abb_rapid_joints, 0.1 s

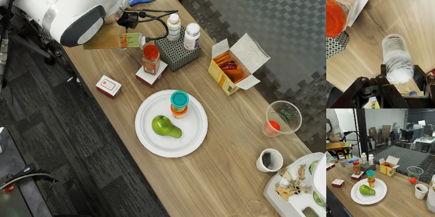R joints 12 27 13 -105 10 146 -46, 644 311 150, 18 29 -94, -86 51 0, 40. Camera 468 -210 833, 20 32 -93, 84 -54 0
MoveAbsJ [11.5,27.0,13.1,-105.0,10.4,146.4,-45.8], vmax, fine, tool0;
g_MoveTo 39.7;

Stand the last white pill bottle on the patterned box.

MoveAbsJ [11.1,22.9,10.8,-100.4,9.7,138.7,-40.9], vmax, fine, tool0;
g_MoveTo 0.5;
